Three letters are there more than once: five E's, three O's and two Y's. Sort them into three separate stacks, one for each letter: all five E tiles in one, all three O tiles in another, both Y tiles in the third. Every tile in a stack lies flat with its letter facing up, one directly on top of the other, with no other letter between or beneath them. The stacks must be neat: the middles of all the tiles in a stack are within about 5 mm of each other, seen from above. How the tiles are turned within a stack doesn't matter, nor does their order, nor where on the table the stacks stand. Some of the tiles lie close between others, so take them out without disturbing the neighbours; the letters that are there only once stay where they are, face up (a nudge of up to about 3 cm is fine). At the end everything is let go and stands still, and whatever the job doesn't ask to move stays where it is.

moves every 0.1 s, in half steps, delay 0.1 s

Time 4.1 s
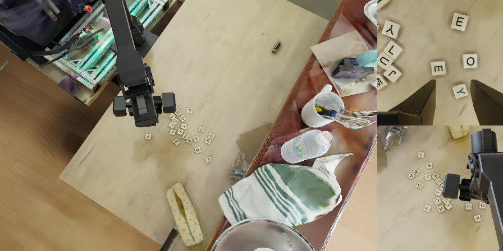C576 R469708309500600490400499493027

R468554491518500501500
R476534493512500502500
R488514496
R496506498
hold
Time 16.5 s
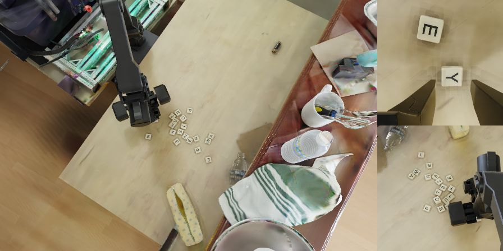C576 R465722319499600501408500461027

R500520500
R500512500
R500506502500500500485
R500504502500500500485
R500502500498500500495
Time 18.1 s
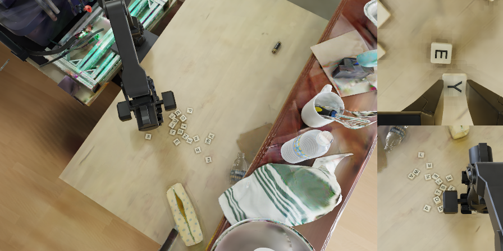C576 R472718313500600501401500484015

R592490435500570496500
R573502450500554498500
R553506464500538498500
R524504483500518498500
R508500494500506500500
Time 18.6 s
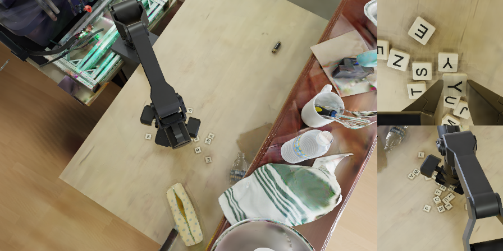C576 R489718301500600500405500530015

hold
hold
hold
hold
R500508496
R498520490
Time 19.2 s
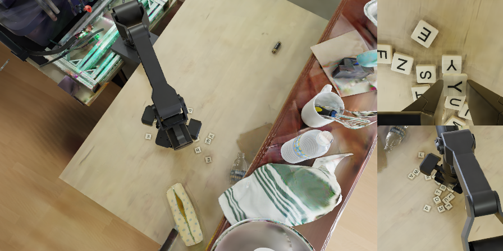C576 R490718300500600501405500531015

R498528490
R498528492500498500500
R498520496
R498512498
R500506500500500500514
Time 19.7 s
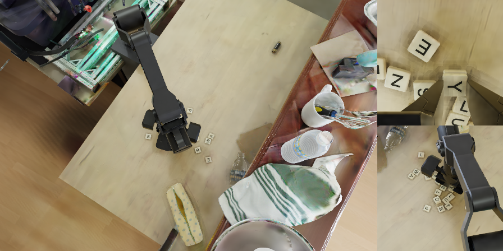C576 R489723299500600501405500530015

R500502500500500500514
R500500500500500500507
hold
hold
hold
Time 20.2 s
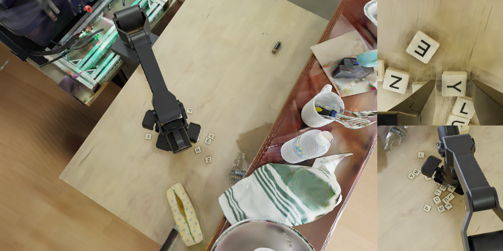C576 R489724299500600501405500530028

R500494500
R500486500
R490478498500496500500
R480472497
R452476491500492500500
R432480486500488502500
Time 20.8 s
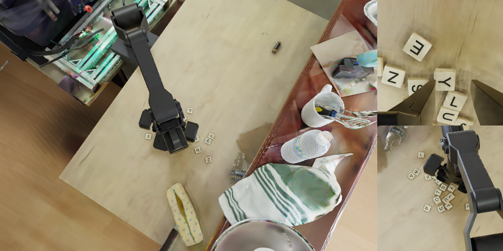C576 R486720298500600501404500528028

R420492486500486502500
R422498486498486500500
R438506490500490500500
R456508493500492502500
R482504497
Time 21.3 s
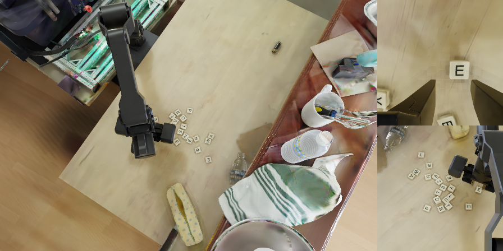C576 R469719295500600501402500519028

R494502500
hold
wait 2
R500512500
R500522498
R500528500
